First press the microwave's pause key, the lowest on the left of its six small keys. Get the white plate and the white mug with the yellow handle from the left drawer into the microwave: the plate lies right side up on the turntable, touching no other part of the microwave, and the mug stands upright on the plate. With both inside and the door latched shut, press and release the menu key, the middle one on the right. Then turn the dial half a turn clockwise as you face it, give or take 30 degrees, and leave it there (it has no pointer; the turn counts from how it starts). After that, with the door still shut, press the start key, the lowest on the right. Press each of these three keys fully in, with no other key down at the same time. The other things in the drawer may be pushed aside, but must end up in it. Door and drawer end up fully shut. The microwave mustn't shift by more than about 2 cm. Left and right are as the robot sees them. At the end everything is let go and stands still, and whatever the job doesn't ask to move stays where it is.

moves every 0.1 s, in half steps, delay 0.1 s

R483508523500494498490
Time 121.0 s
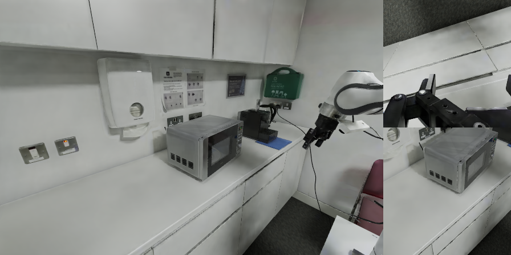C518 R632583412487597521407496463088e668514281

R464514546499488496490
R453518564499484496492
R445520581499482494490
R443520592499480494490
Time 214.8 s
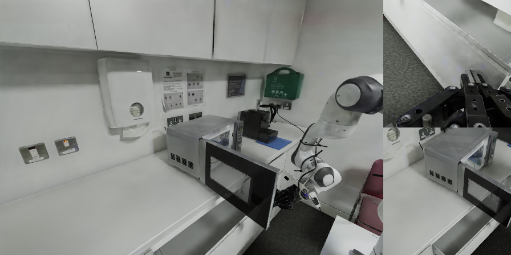C518 R588658406415552498498500600000e634513366

R430516598501524496500
R430516598499522494500
R429518596499522494500
R435518591499516496500
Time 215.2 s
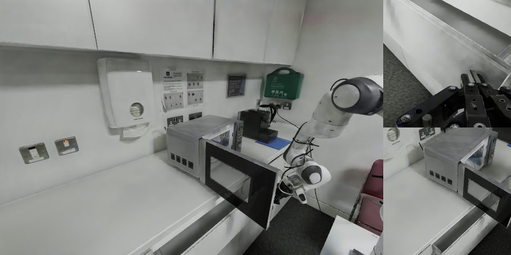C518 R579658417416553508509500600000e631514367

R442518584499512496500
R452518572500508498500
R461522563499506496500
R468522553499506496500
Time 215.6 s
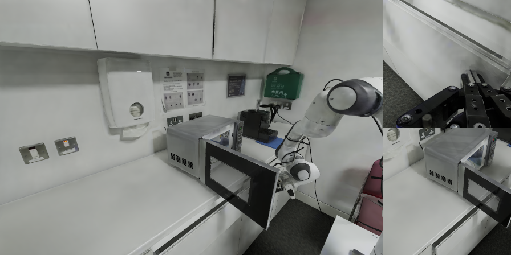C518 R572658425416553511513500599000e628516368

R473524547499504496500
R476524542499504496500
R478524540
R480524539
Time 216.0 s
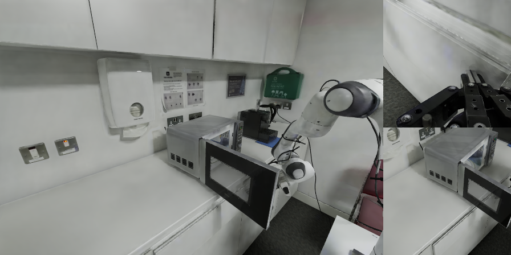C518 R569658428416553511514501599000e627517369

R480524539501504496500
R481524537501504496500
R485524533501504496500
R488524528499504496500
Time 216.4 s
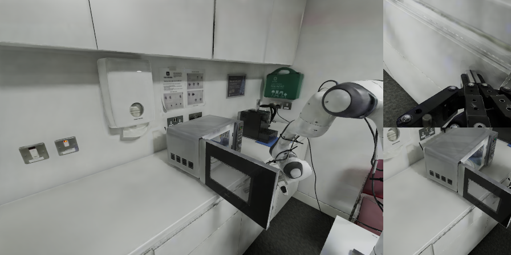C518 R567658430416553512514500599000e626517370

R491524524499504494500
R491524522499504494500
R493522521
R491520520
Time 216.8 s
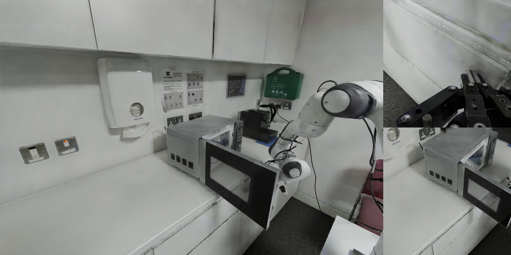C518 R567658432417554512515500599000e626518371

R492514515
R496510511
R494504511
R494502511
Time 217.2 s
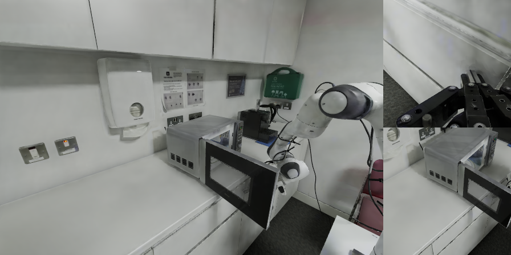C518 R567661432417555513516501599000e625519372

R494498511
R494498511
R494496511
R493496509
R494496511
R494496511
R494496511
R493496509
R513490490
R532482471
R545458447503496504500
R555432423505492505500
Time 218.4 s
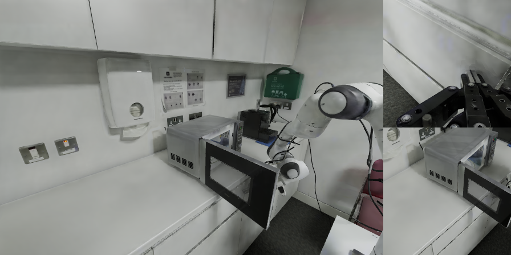C518 R567661432418555513516501599000e625519371

R542390405507482509500
R526354393508474513500
R516374407506478511500
R506364404504478512500
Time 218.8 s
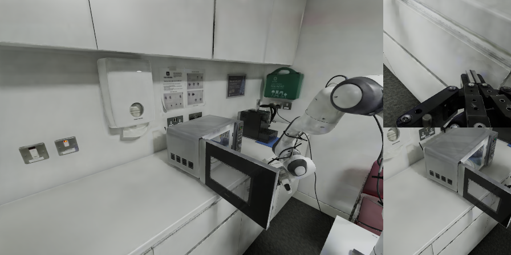C518 R570651427416553510511498599000e629513364

R501358399504476512500
R502392409501480510500
R500382405501480508500
R495372398501478506500
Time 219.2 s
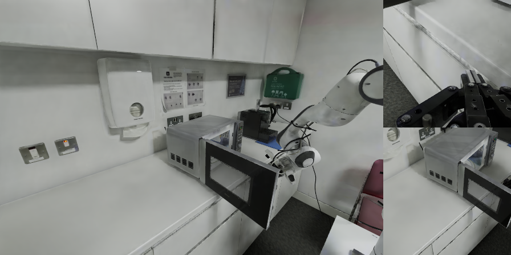C518 R568633422413550505503494600000e634505349

R486356391503476504500
R492388404502480502500
R491384400502482502500
R490384396502484498500
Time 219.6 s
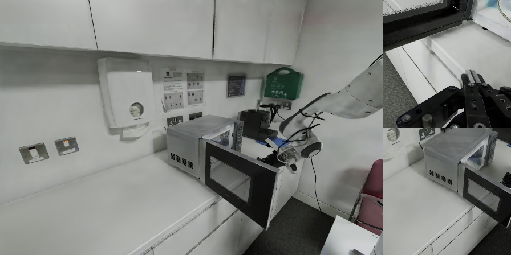C518 R563613415412548500495491599000e639500331

R486374393503482493500
R477362390504484489500
R475358390506488485500
R474366393507492479500
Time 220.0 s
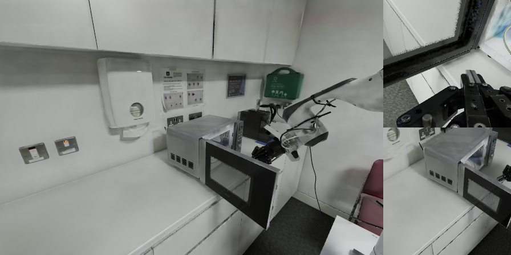C518 R556592407413550495489489599000e645500312

R472376397510496472500
R465388404511500466500
R458396411512504462500
R446414413513506454500
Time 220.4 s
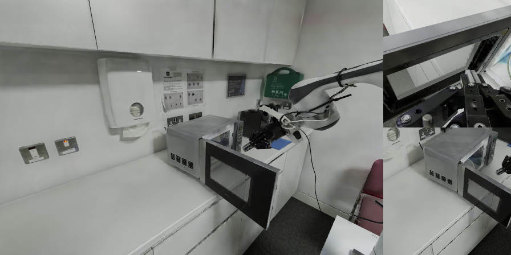C518 R547570394420560497486486598000e650505292

R437428416513508450500
R438462426509508450500
R443488442503508453500
R455510458498508458500
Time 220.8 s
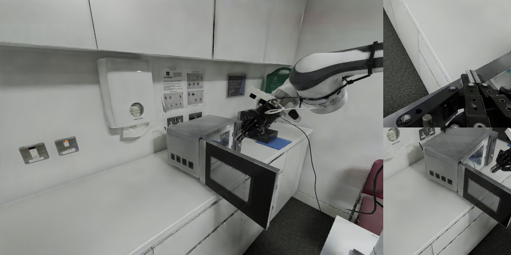C518 R534557381432573503485482597000e649509283

R463534471492508461500
R466550475486506464500
R484580486485504470500
R500604498488502475500
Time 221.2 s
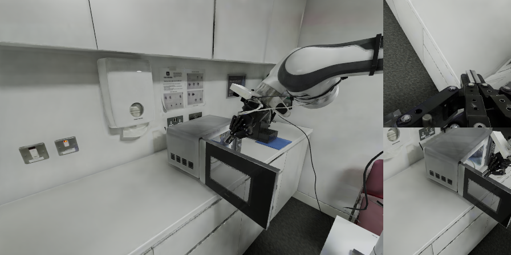C518 R523557373442581505487485598000e644508283

R515618508491502481500
R536610525498498486500e494488525
R554604534503496491500e504492516
R580578549508488499500
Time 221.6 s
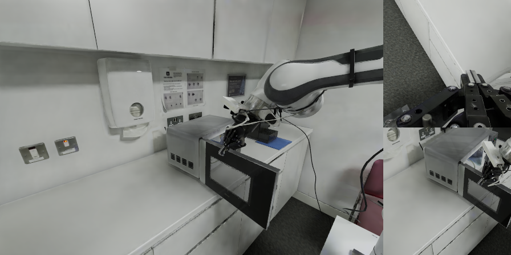C518 R520568373446584501486490599000e641506288

R597558554513480504500
R601542554513478508500
R603534553518472511500
R604532549522468515500
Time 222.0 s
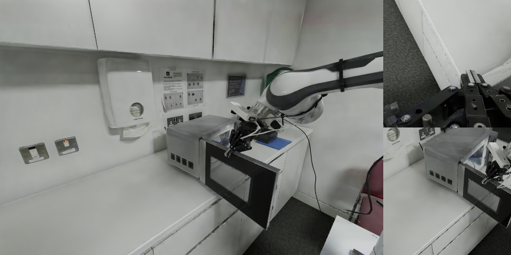C518 R529572382442581501478483596000e644505291

R607536553529466516500
R607538555531464520500
R604540557533466519500
R597542556533466519500
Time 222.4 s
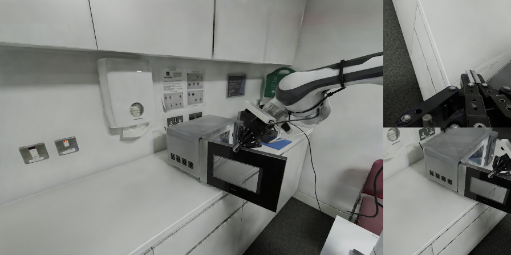C518 R539572391434575502468469589000e647504292

R590542557533470517500
R582542558533470517500
R574542560533474515500
R568544563533474515500
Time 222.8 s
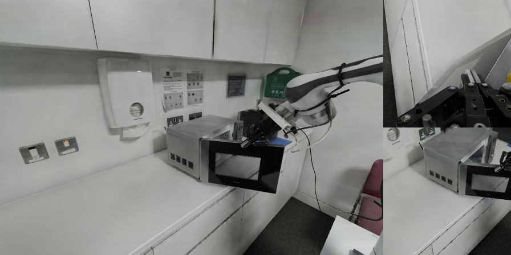C518 R550573403425566506462450578000e650503296

R562544565533478515500
R559544566533480515500
R553542571532482513500
R548538574534484513500
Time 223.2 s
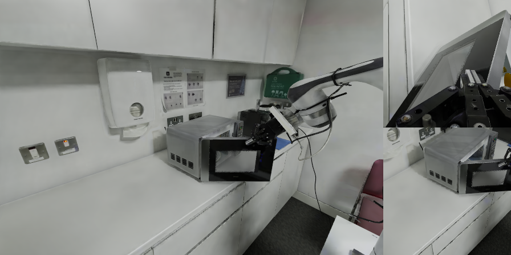C518 R558575415419558510461435565000e650501303

R542534575532486513500
R536534579532488511500
R532534580532488511500
R530532578532490511500
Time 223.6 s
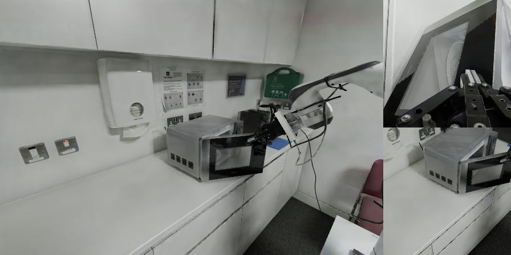C518 R564578428415550517464422552000e649500312

R526530581530492510500
R526528581530492510500
R524526581530494510500
R523526584529496508500
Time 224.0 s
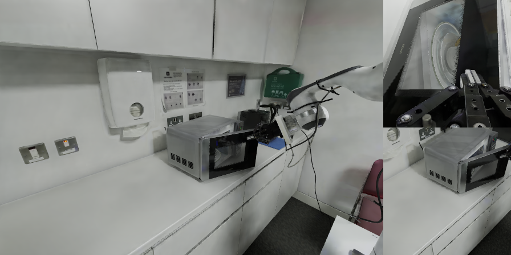C518 R568580442413543525468414539000e645499322

R521528586529498508500
R521528586529498506500
R515526589529500506500
R513524587527500504500
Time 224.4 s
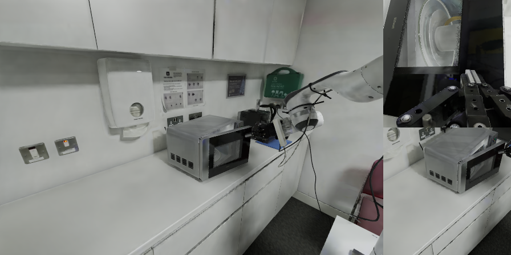C518 R570581456413537533472408528000e641500333

R510522579525500504500
R508520555519498503500
R503518544517498504500
R499514535514498502500
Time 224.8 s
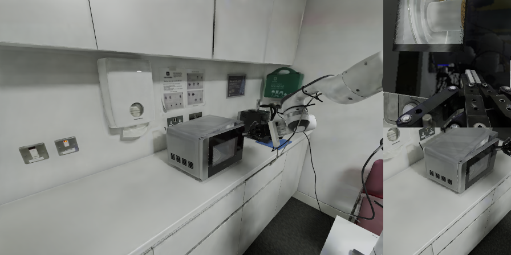C518 R570583468414532539474405519000e637502342

R499512522510496502500
R496510515508496501500
R496510511508496501500
R495510509508496501500
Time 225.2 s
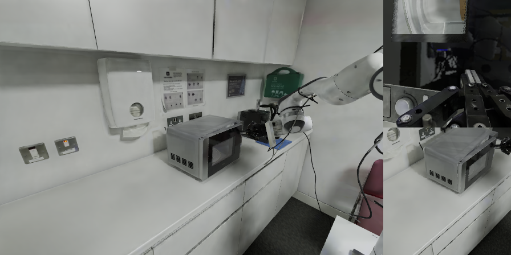C518 R569583473414530541475405517000e636503346

R497512505508496501500
R497512505506496499500
R497512505506496499500
R495512507508496499500
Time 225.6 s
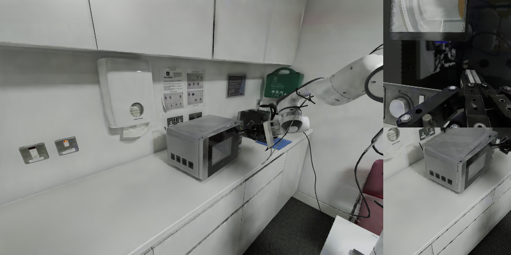C518 R567583475414529542476404515000e635504348

R495512507508498499500
R495512507506498499500
R497512505506496499500
R499512504506496499500
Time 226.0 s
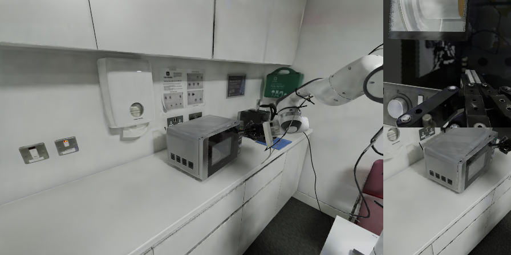C518 R567584476414528542476404514000e634504349

R498512502506496499500
R498510502
R498510502
R498510502
R498508500
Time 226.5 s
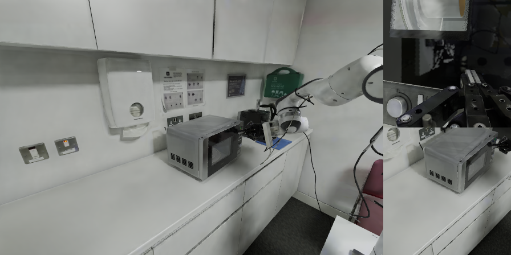C518 R566584476414528542475404513000e634504349

R500506500
hold
hold
hold
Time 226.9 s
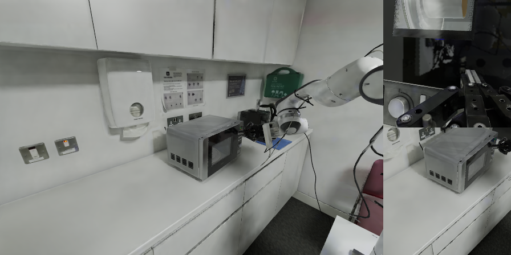C518 R566585477413527542475404511000e634505351

R500496498
R500496498
R500496498
R500496498
R500496498
R500496498
R494496503
R491496505
R485496510
R482496515
R478496517
R476496518
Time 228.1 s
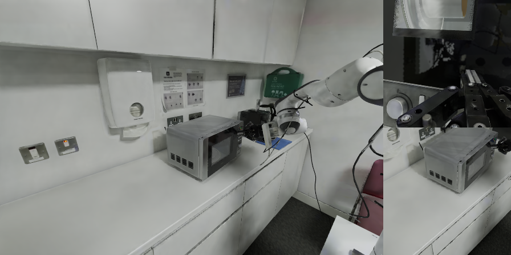C518 R565585478413527541475404511000e633505351

R480496515
R485496510
R487496508
R487496508
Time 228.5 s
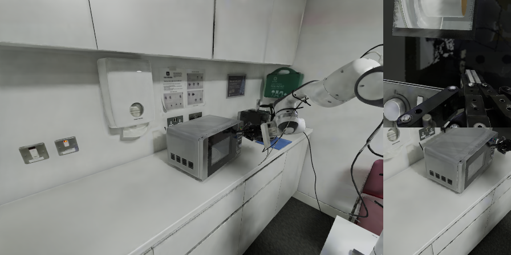C518 R565586478413527541475404511000e633506353

R505496491
R522496474
R543506475
R561516477498500498500
R571530491497500496500
R573540501495498495500
R564546507495496495500
